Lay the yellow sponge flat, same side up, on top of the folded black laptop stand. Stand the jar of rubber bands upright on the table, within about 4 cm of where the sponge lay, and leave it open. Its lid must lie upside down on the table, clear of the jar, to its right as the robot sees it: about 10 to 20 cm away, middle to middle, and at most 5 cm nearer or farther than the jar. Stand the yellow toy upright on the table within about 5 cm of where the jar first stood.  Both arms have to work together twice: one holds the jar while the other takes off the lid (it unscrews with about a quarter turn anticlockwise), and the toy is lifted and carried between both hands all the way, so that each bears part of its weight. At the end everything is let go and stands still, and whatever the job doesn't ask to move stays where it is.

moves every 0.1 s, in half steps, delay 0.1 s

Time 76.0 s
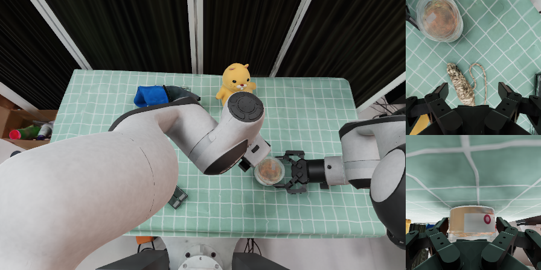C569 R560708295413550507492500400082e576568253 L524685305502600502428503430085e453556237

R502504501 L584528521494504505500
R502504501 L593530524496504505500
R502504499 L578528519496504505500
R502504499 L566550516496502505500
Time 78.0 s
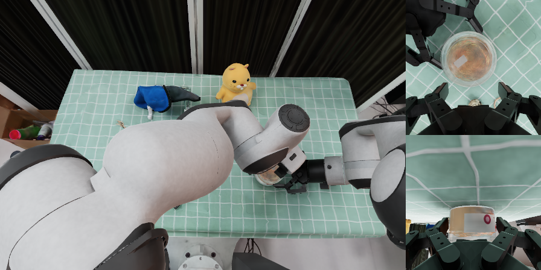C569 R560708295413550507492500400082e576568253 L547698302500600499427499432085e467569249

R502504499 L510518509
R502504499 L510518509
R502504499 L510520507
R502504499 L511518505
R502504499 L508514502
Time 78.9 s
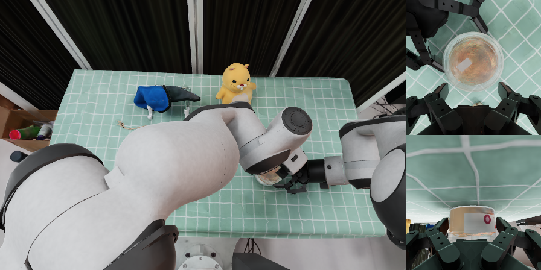C569 R560708295413550507492500400082e576568253 L549701303500600500427500432085e469571250

R502504499 L496496499
R502504499 L497498497
R502504499 L497498497
R502504499 L497498497
R502504499 L497498497
R502504499 L497498497
R502504499 L497498497
R501504498 L497498497
R502504499 L497498497
R502504499 L497498497
R502504499 L497498497
R502504499 L497498497
R501504498 L497498497
R501504498 L500498494
R501504498 L503498490
R501504498 L508498488
R502504499 L510498486
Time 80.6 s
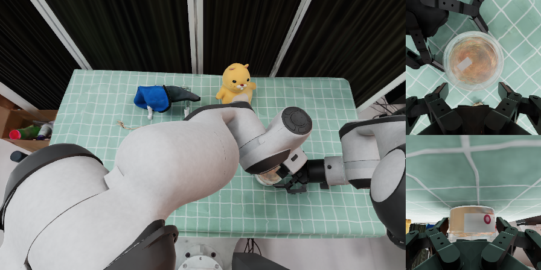C569 R560708295413550507492500400082e576568253 L549701303499600500426500432085e469571250

R502504499 L513498485
R501504498 L512498487
R501504498 L512498487
R501504498 L512498487
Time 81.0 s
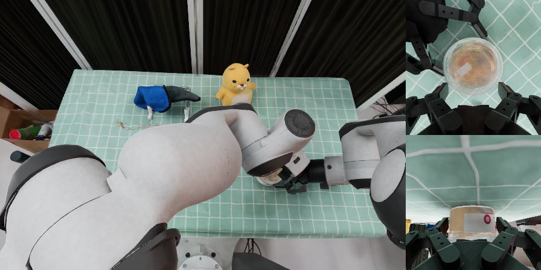C569 R560708295413550507492500400082e576568253 L550701301499600500426500433085e470571249

R501504498 L512498487
R501504498 L512498487
R501504498 L512498489
R501504498 L512498487
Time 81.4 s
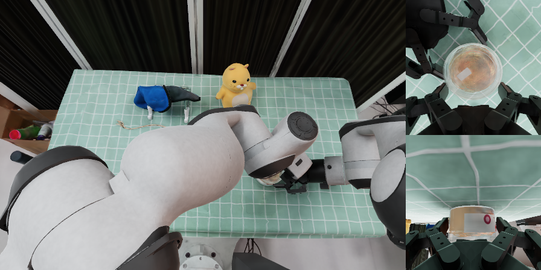C569 R560708295413550507492500400082e576568253 L551701300499600500426500432085e470571249

R501504498 L512498487
R501504498 L512498487
R501504498 L512498489
R501504498 L512498489
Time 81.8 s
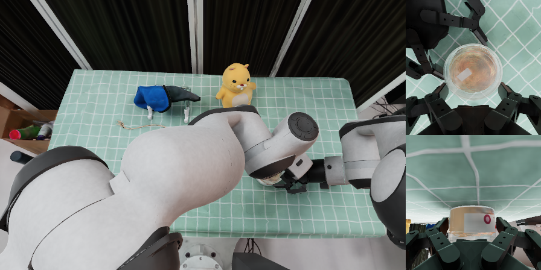C569 R560708295413550507492501400082e576568253 L551701300499600501427500432085e470571249

R501504498 L512498489
R501504498 L512498489
R500504500 L510498488
R500504500 L509498490
R500504500 L509498490498502499470
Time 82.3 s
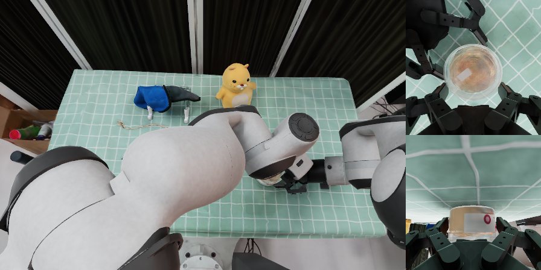C569 R560708295413549507492501400082e576568253 L552701300499600501427500432085e470571249

R500504500 L509498490498502499470
R500504500 L509500490498502499472
R500504500 L509500490498502499472
R500504500 L509500490498502499472
R500504500 L509500490
R500504500 L509500490
R500504500 L509500490
R500504500 L509500490
R500504500 L508500488498486499490
R500504500 L506500487498470499490
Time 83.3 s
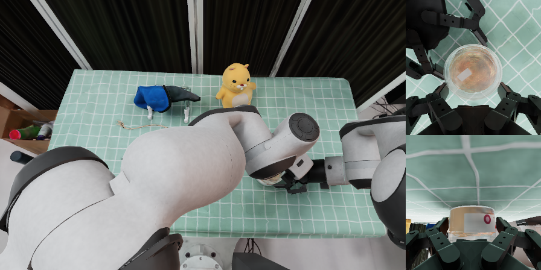C569 R560708295413549507492501400082e577568253 L552701300499600501427500431083e470571249

R500504500 L505500485499456498490
R498504499 L503500482499450498490
R498504499 L503500482499446498490
R498504499 L503500482497444497490
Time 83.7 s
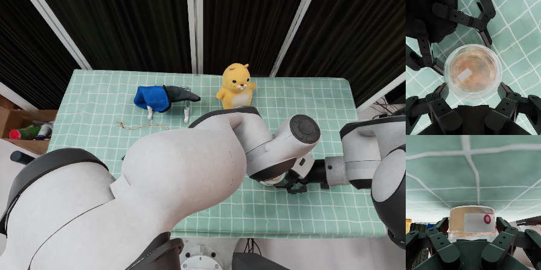C569 R560708295413549507492501400082e577568253 L551701298498600501444500417083e471570247

R498504499 L505500483497444495490
R498504499 L507500483497444495490
R498504499 L507500485499444496490
R498504499 L507502485500444494490
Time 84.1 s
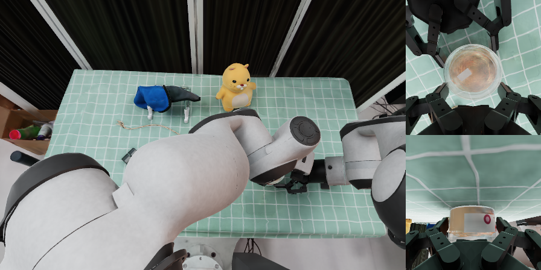C569 R560708295413549507492501400082e577568253 L550700297497600501469500405083e472569245

R498504499 L507502485500444494490
R498504499 L508502486500446494490
R498504499 L508500488500446494490
R498504499 L508500488500446494490
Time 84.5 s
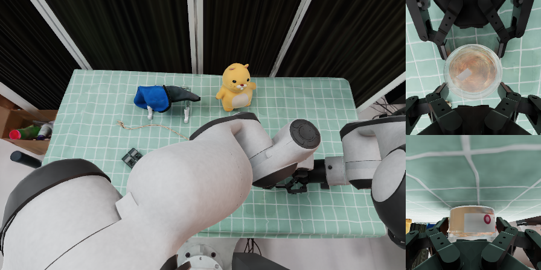C569 R560708295413549507492501400082e577568253 L550701295497600501495500400083e473568243

R498504499 L508500488500446494490
R498504499 L508500488500444494490
R498504499 L507500490500444494490
R498504499 L507500490500446494490
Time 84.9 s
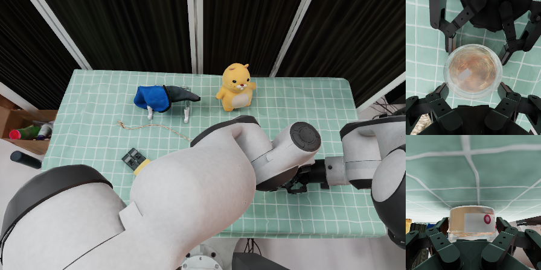C569 R560708295413549507492501400082e577568253 L550701293497600500523501403083e474568241

R498504499 L507500490500446494490
R498504499 L507500490500446494490
R498504499 L507500490501446496490
R498504499 L507500490501446496490
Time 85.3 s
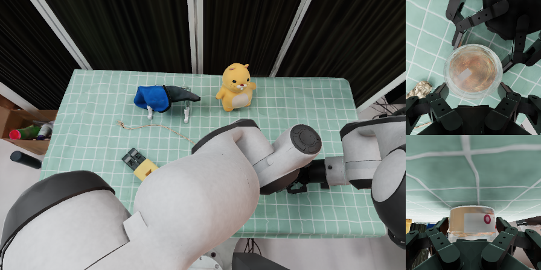C569 R560708295413549507492501400082e577568253 L551701292498600500548501412083e475567239

R498504499 L506496493499460496490
R498504499 L505490497499476496490
R498504499 L502486499499488496490
R498504499 L502482501499494496490
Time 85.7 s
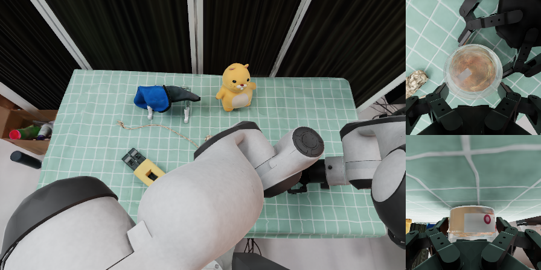C569 R560708295413549507492501400082e577568253 L552700291498600500561502420083e476567237

R498504499 L502476501499496496490
R498504499 L502470501499496496490
R498504499 L498452501
R498504499 L493436504
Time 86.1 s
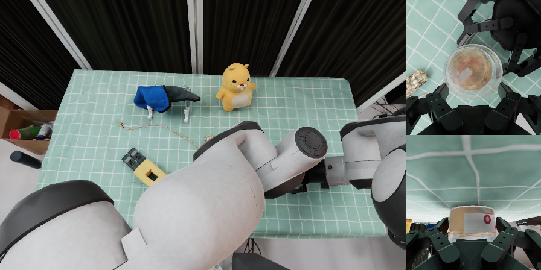C569 R560708295413549507492501400082e577568253 L554696290499600501561501421083e474565236

R498504499 L486446504
R498504499 L484464504
R498504499 L484484504
R498504499 L485500502494496500490
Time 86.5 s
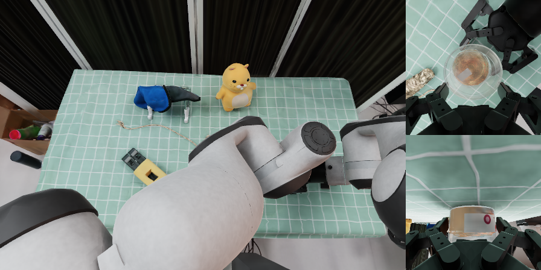C569 R560708295413549507492501400082e577568253 L554689290500600502561502421083e472562233

R498504499 L487504502494496500490
R498504499 L488504505496496501490
R498504499 L489502507
R498504499 L493500508
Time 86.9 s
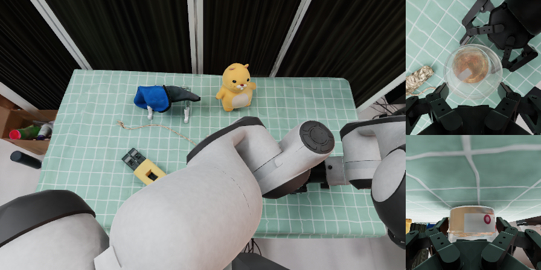C569 R560708295413549507492501400082e577568253 L552689290500600501563501422083e472562233

R498504499 L496500505
R498504499
R498504499
R498504499498498499514 L502488501494504484490
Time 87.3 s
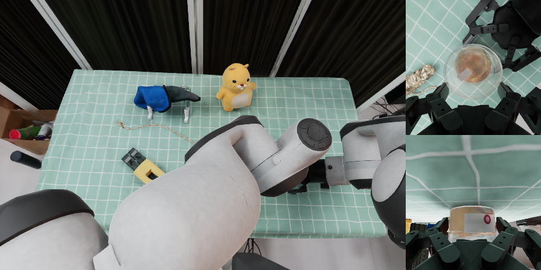C569 R560708295413549507492501400082e577569253 L552689291500600500563500422083e471562234

R498504499 L504476501488502469490
R498504499 L503466503486502456490
R497502497 L499460504486500450490
R516492494 L499460504488500448490
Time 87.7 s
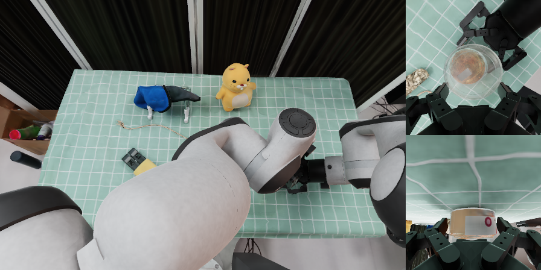C569 R561709295414550507492501400085e577569254 L554686291517598490561482423083e467560235

R538482493 L499462502488500448490
R561470493 L504464501490498449490
R578460490 L508466502490498449490
R578438496498504512492 L509470505490498449490
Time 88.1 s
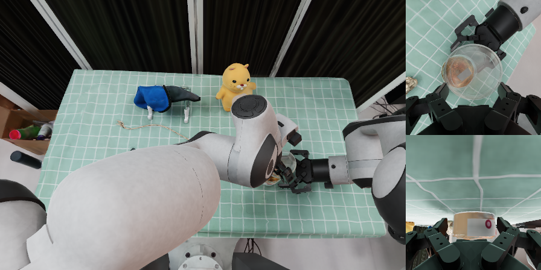C569 R567709295415552507493502400085e579570253 L555680290544588481553458426083e460558236

R570420502499508523492 L510472507490498451490
R555404510501512532483 L510476507488500455490
R543394515502514536488 L513480506488500457490
R530406513500510534491 L513488506489500466490
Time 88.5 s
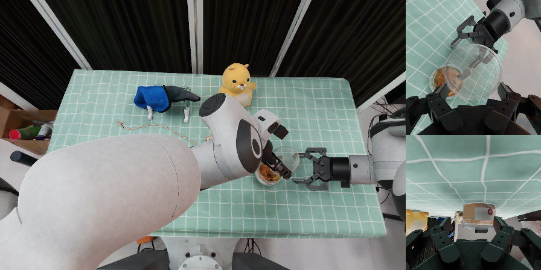C569 R577699298410542515486504401065e585569251 L556675291565573477541441430083e455557239

R523404515500510534488 L517492505489500466490
R519400520500512535488 L521494506488500465490
R517406520500512534491 L523496507487500467490
R520402525502514536487 L525496514488500465490
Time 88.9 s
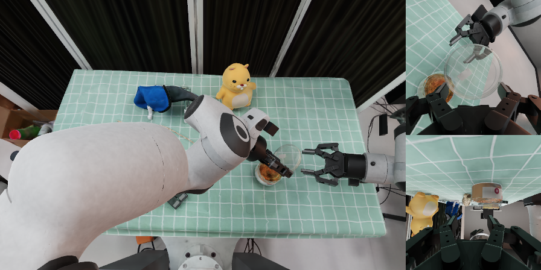C569 R581688301406528521480504402053e589569248 L558672291576559473529431433083e452559243

R521396527503516539488 L528494517486500462490
R518406524502514536491 L526496516487500467490
R514410523502514536489 L530498519484500462490
R510412524502514540490 L536496519482500455490
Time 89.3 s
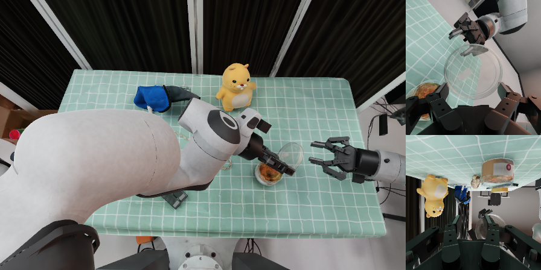C569 R584676305405513529471504404040e592570247 L560670292585543470516424438083e450562249

R495422524501510532490 L542496521481500451490
R483434522499504523500 L543500523480498448490
R470452518498500514500 L544500526480498448490
R460460515497498510500 L544502526479498450490
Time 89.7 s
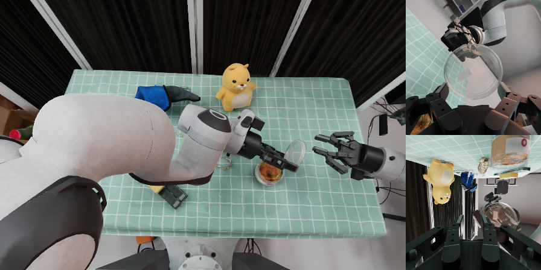C569 R583670310406503534467502406030e593570246 L565668293593518467496417444083e449570258

R464464508498498508500 L537504524484498462490
R468468503496500507500 L527506521489498476490
R471470500496502505500 L518504516493500488490
R478470498494502505500 L513500512496500493490
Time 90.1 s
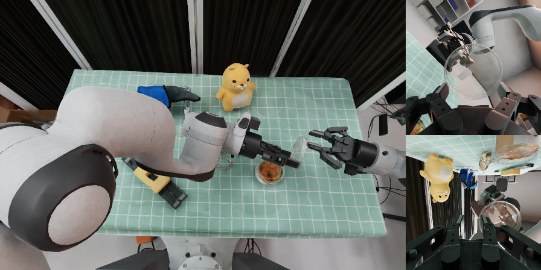C569 R580669312405501532468503405030e592570247 L568669295594502467484415449083e448578265

R476472495495502503500 L510498507
R474472496 L507500504
R474472496 L503504503
R474474496 L501508502
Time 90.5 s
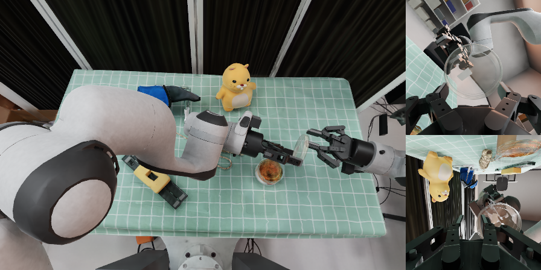C569 R578669313405500532468502405030e592570247 L569667296594500467482416449083e447579267

R471476498 L500508500
R474476496 L499506498
R478476496 L499504498
R483474493
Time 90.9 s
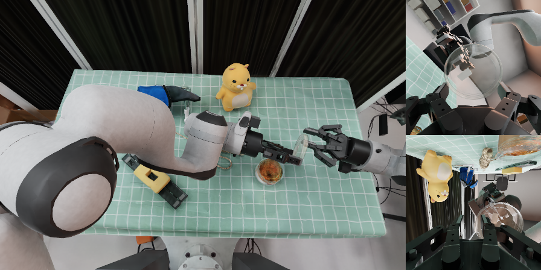C569 R576669313405500532468502405030e591569247 L569668296594499467482415450083e447581268

R485474493 L501500496
R486474492 L503500497
R486474492 L503502497
R486474492 L503502497
